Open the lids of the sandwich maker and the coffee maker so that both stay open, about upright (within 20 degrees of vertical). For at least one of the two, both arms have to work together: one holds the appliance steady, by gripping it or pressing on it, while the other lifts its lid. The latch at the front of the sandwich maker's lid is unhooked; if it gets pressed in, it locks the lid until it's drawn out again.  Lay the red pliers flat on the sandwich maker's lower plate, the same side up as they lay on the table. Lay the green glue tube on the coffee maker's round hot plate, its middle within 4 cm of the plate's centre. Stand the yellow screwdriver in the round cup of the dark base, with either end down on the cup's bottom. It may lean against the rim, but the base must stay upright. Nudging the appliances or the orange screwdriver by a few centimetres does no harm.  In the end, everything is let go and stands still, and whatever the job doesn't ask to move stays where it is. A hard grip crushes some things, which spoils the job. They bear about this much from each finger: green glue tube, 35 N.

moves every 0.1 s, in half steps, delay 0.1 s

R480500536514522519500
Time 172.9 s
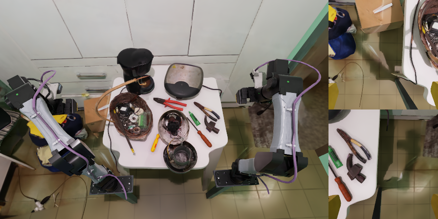C557 R595670370498590544600501504093 L387669359497590544600500508093

R461500573529544537500
R427516589533554553500
R403522593536554564500
R393520592539554570500
R390512594541554574500
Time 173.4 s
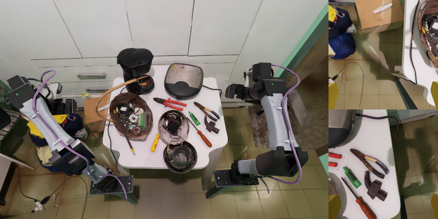C557 R586678380492586550597517485093 L387669359497590544600500508093

R388506596543552578500
R388500598542550580500
R390496598542548582500
R392492600542548584500
R396502600540546584500
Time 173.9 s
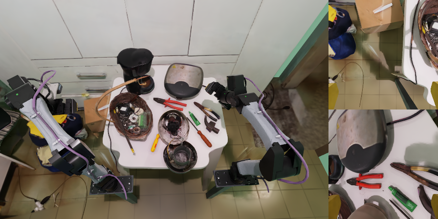C557 R564691392476572566575556466093 L387669359497590544600500508093

R398514601536546584500
R403532591529542577500
R405542585523538571500
R420544577519532556500
R433542568516526546500
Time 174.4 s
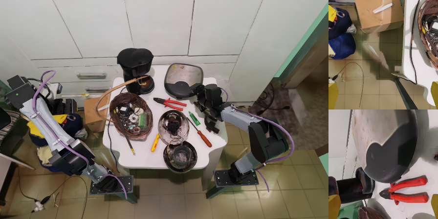C557 R540709406466553578535584458093 L387669359497590544600500508093

R455524554515520534500
R466512543514516525500
R481488532514512517500
R487476527513510511500
R494468522513508509500
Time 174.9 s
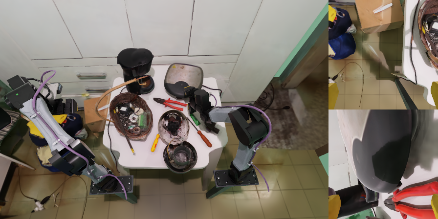C557 R533721412466549580520587456093 L387669359497590544600500508093

R494470520511506507500
R494474518510504505500
R494476516510504505500
R494478516508504505500
R495484512506502503500
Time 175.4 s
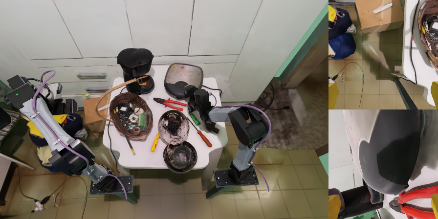C557 R532719413466545583517589458093 L387669359497590544600500508093

R497490508
hold
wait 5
R508508501
R518512502500500500500
R511522515
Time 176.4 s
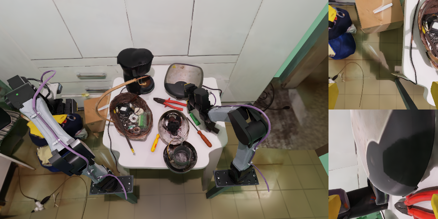C557 R532717415467543584515590460093 L387669359497590544600500508093

R502530524
R497530532
R495514536
R494496538506498503500
R495490536506498503500
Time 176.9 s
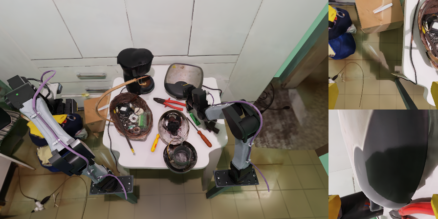C557 R531723419468544584516590458093 L387669359497590544600500508093

R500496524
R503500512
R508482499512498505500
R511462493523498510500
R515444489539498516500
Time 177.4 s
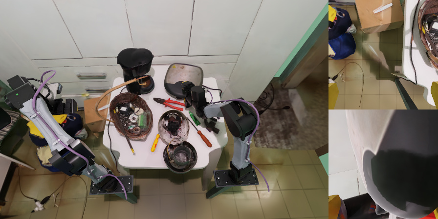C557 R529721423467540585514592462093 L387669359497590544600500508093

R519430486548498519500
R522416504550498519500
R522402522553498517500
R522384542547498515500
R525364553545498512500
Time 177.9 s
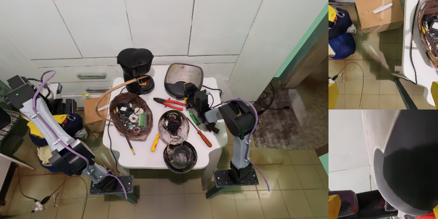C557 R531719421464527590508596474093 L387669359497590544600500508093

R526328565543500512500
R529294579545502512500
R533266592551504513500
R534260586551502513500
R533278578545500510500
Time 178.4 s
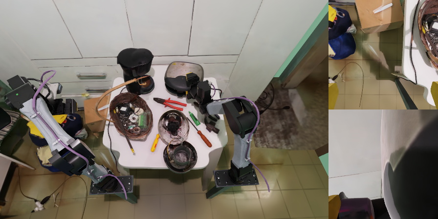C557 R533706433464519591503598481093 L387669359497590544600500508093

R533294576541498510500
R538306584543498508500
R540326590541498508500
R538364590536498505500
R536394586530498505500
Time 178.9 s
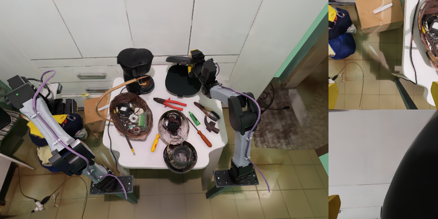C557 R537679452464501593497600498093 L387669359497590544600500508093

R534416584526498502500
R536428584522498502500
R536440584520498502500
R536450584516496502500
R531470569510496501500
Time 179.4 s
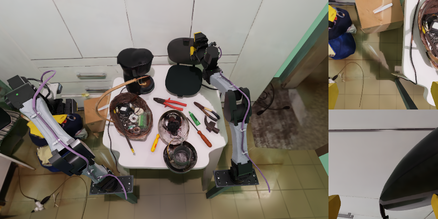C557 R541665471465485593493599513093 L387669359497590544600500508093

R527490555
R519514532494496497500 L516484518504496502500
R510526519490496497500 L533468537509492507500
R518524478496494496500 L566440567517498514492
R527518446505494494500 L590412585526504521492
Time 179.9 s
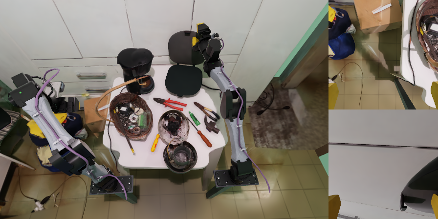C557 R544659478466478592492598520093 L391669362497590544600500507091

R520540414500490484490 L602398592534506525490
R511510387506488476490 L600400592536504528494
R460480372515478465474 L594412591535500530492
R414474371518470458479 L591418597537498532495
R375488383519464450472 L592430605537498534492
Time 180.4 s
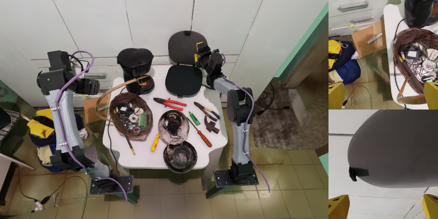C557 R546679464462495592503600507069 L416653380492580560598516493077

R342516390513458445482 L596436610539498536494
R333534401511456445475 L604436612543496538491
R342546410510458443484 L608432613546494541494
R357550420510460443477 L612434613550492543491
R362558426510460443484 L614436613550492545493
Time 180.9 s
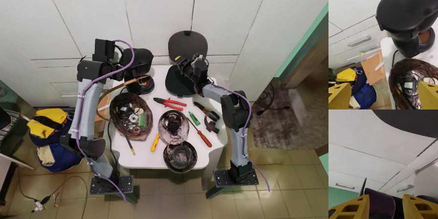C557 R517683448442502582527595516031 L441648398484567572592537485066

R361564436516460443481 L612446609549490553490
R359572446520458444489 L612452607549490559493
R363598461521460446491 L603478598538490566494
R373618468523460446500 L598494592531492569500
R401628482525464450500 L575518580519492572500
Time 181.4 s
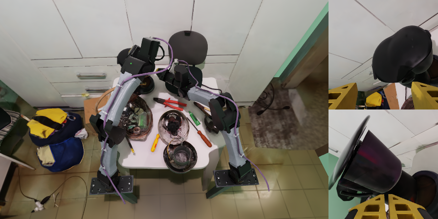C557 R485693437427515566550578538000 L473648421470540586570571492052

R426628495526468456500 L556536570509492575500
R459616506526474462500 L527546557499490570500
R479604512523478468500 L507552549494490564500
R493582511518482476500 L489558535491490553500
R497566510514484481500 L477570528487488547500
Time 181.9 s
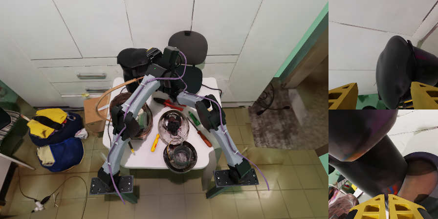C557 R473716437422524558559559555000 L483664434457527586532594486051

R499540506509488489500 L474570522487488535500
R504522502505490494500 L472556517492488525500
R506510501502492496500 L475532514496490516500
R506506501502492498500 L477518512501490510500
R506506501502492498500 L481504508504492504500
